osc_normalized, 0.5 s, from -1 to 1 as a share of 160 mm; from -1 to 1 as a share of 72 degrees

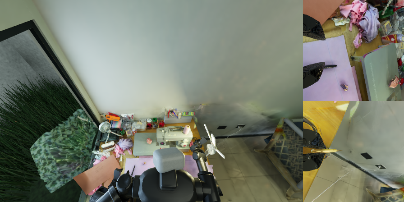R 500 -458 43, 54 -56 -63, -80 -57 -18, 7. L 167 349 101, 70 -16 -69, -22 -97 -1, 50. Camera -86 61 1338, 68 4 -73, 4 -100 -2

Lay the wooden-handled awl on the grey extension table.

[-0.042, 0.100, 0.063, -0.050, -0.042, 0.095, 1.00, 0.000, 0.000, 0.000, 0.000, 0.000, 0.000, -0.09]
